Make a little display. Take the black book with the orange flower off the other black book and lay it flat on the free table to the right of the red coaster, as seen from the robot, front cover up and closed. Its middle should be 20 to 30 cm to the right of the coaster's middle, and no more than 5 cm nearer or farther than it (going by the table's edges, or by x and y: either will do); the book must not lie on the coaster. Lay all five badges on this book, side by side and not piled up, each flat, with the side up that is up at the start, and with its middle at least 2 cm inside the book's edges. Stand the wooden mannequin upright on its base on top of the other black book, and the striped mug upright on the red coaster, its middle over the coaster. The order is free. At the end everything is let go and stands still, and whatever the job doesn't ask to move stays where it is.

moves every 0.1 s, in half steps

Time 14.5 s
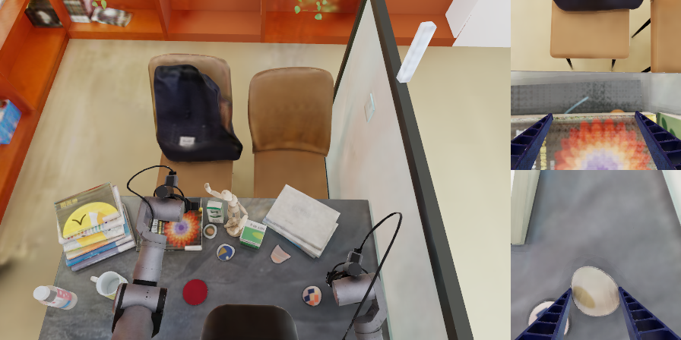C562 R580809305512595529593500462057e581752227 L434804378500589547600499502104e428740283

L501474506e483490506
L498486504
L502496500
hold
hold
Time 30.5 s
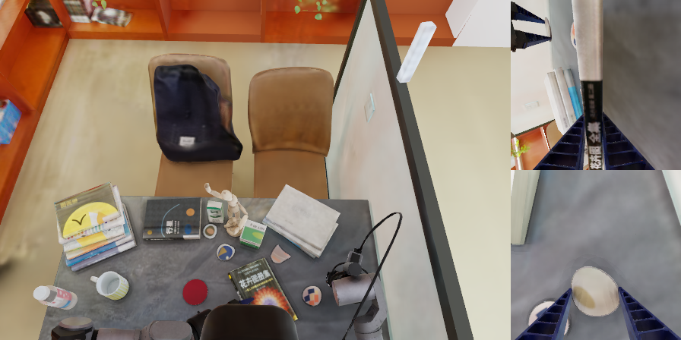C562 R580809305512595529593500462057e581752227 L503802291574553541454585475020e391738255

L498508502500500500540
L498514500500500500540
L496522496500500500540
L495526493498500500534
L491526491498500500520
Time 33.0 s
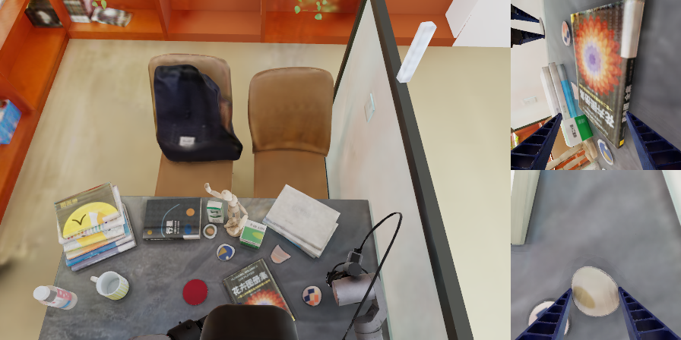C562 R580809305512595529593500462057e581752227 L490803285574553542454585474081e382733243

L499502494
L499502494
L499502494
L498500496
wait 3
L501500508498496498500e502502502
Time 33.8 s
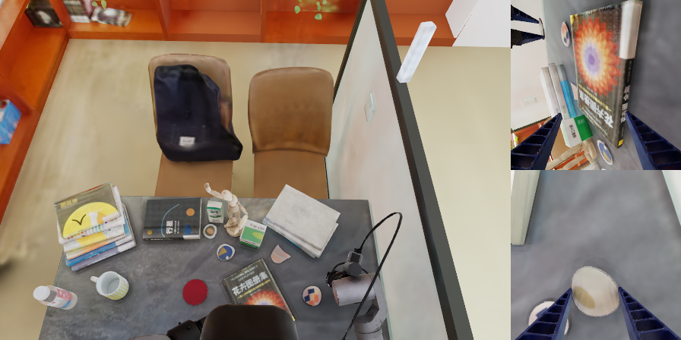C562 R580809305512595529593500462057e581752227 L489803284574553541454585474081e382732243

L500500532492486495500e508510503
L499500566485470490500e516520502
L493498596480454482500e524530503
L485500611474444477500e530534503
L478504620467436472500e536538502
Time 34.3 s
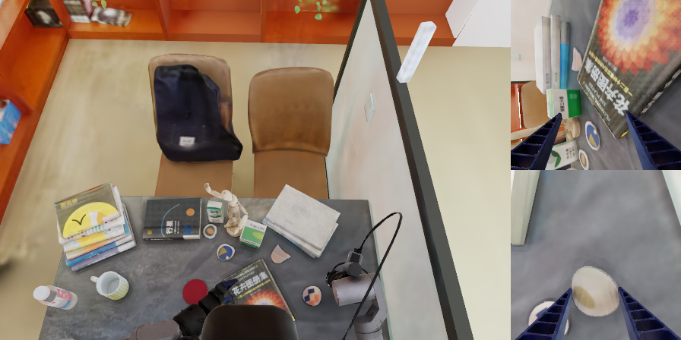C562 R580809305512595529593500462057e581752227 L488804304564552557483581445081e388739243

L472504622462428465500e542542503
L463508613458426461500e544540501
L461512598455426457500e546538499
L461518582453426454500e548536499
L467520563455430455500e548532501
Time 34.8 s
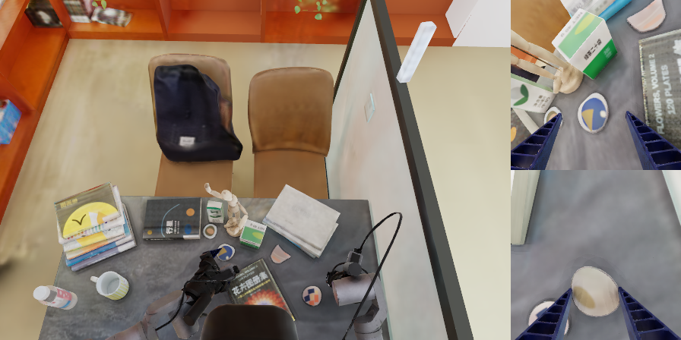C562 R580809305512595529593500462057e581752227 L480806327543558569548549428081e398748243

L473522543457436457500e544528499
L481522528458446459500e540524499
L488520517466456466500e532518498
L491514509473466475500e524512499
L498508504484480484500e514508500
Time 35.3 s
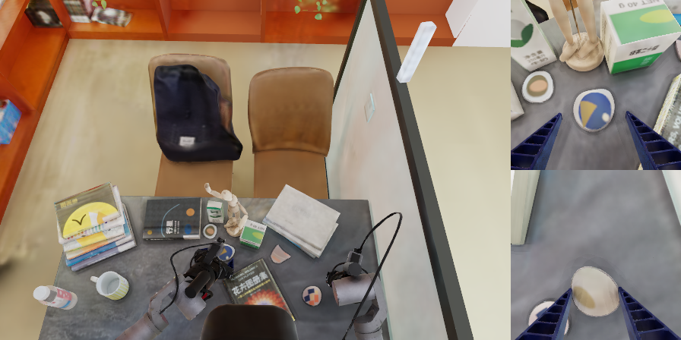C562 R580809305512595529593500462057e581752227 L476811334534569564587502451081e408754243

L496502504495492493500e506502499
hold
hold
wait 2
L504508504
L505512507
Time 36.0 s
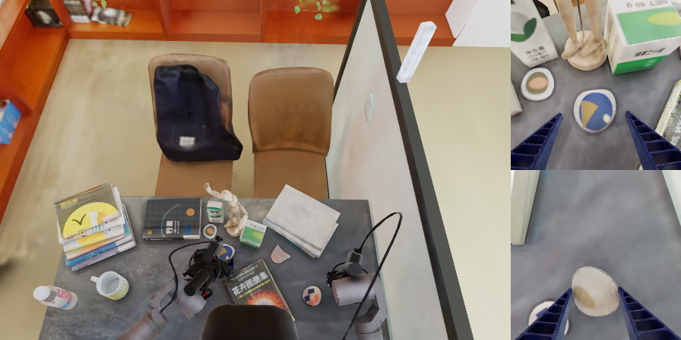C562 R580809305512595529593500462057e581752227 L476813334534569563588499453081e409754243

L503512506
L503512506
L503512506
L506508505
L504508504
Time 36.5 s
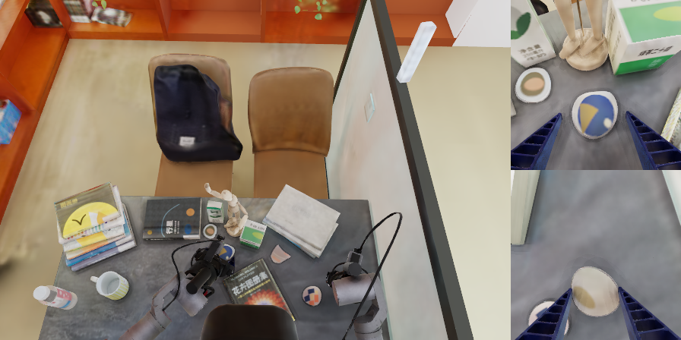C562 R580809305512595529593500462057e581752227 L477815336534569563588499453081e410755244

L504508504
L502508504
L504506504
L504506504
L504504502
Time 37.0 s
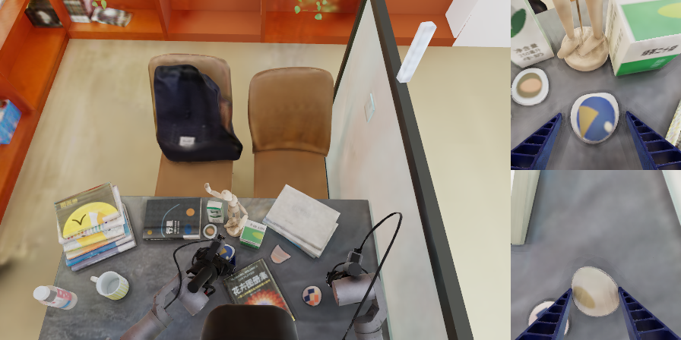C562 R580809305512595529593500462057e581752227 L478817337534569563588499453081e412755245

L504506502
L504506504
L502506504
L502504504
L504504502
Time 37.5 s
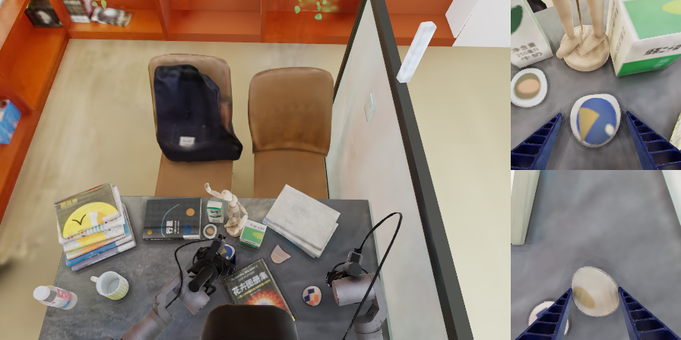C562 R580809305512595529593500462057e581752227 L478818337534569563588499453081e412755246

L504504500
L502506498
L500506500
L500504500
hold
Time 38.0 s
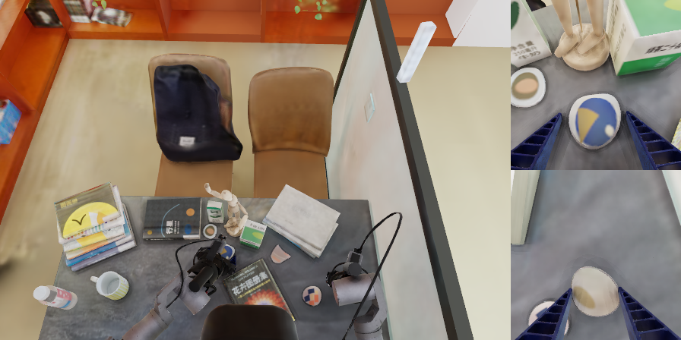C562 R580809305512595529593500462057e581752227 L478819338534569563588500453081e413755246

hold
hold
L500502500
L500504500
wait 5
L500504498
L500504498
L498504498
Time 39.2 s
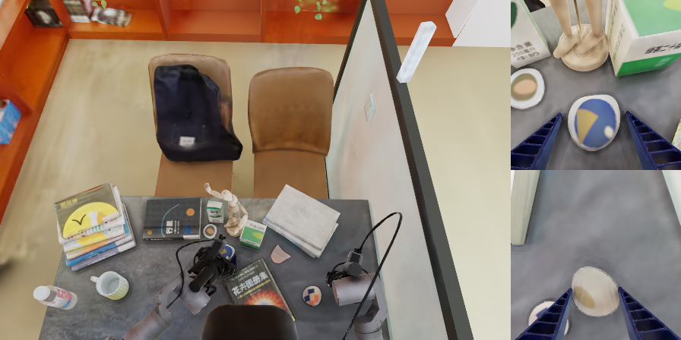C562 R580809305512595529593500462057e581752227 L478820338534569564588500453081e413756246

L498504498
L498504498
L498504498
L498504498
L498504498
L498504498
L498504498
L498504498
L498504498
L498504498
L498504498
L498504498500500502468
L498504498500500502468
L496504498498500502480
L494502499498500500487
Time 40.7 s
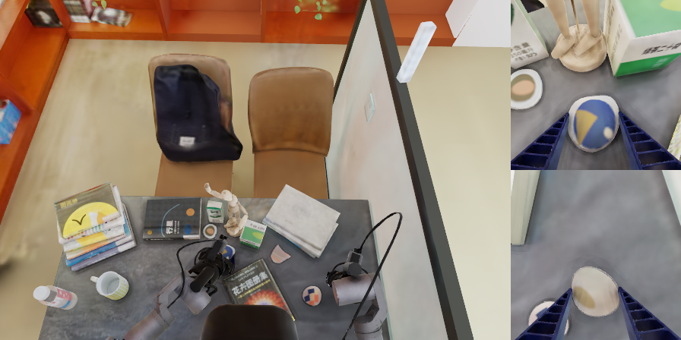C562 R580809305512595529593500462057e581752227 L479819338534569563588500453062e413756246

L494502499500500500487
L496502500500498502487
L498490498
L498478498
L500468502
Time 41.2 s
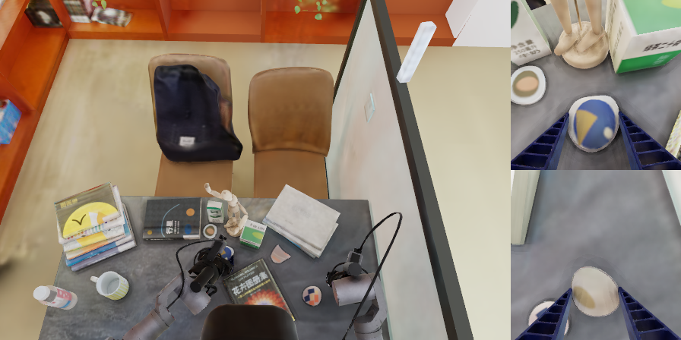C562 R580809305512595529593500462057e581752227 L478818337533571563588501453062e413755246

L503462506
L505460507
L505460507
L505460507
L505472507
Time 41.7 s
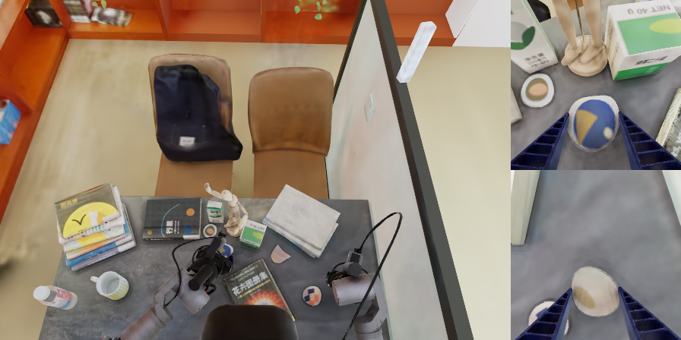C562 R580809305512595529593500462057e581752227 L478811337533571563588501453062e411755246

L505482507
L504490504
L504490504
L504490504
L504490504
L504494504
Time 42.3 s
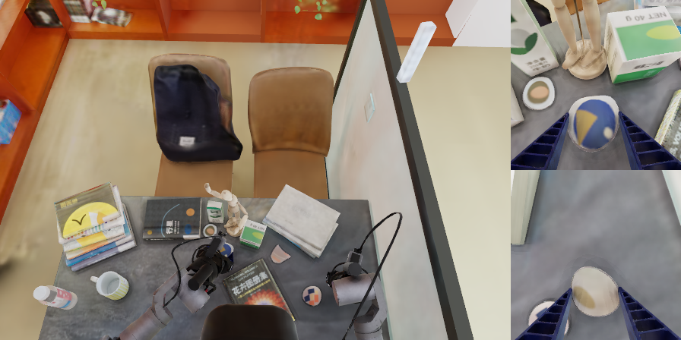C562 R580809305512595529593500462057e581752227 L478810337533570563588500453062e411754247

L502496502
hold
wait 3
L514506463500508500490e492500481
L545514382500526502490e477500439
L571512313500538502490e470496408
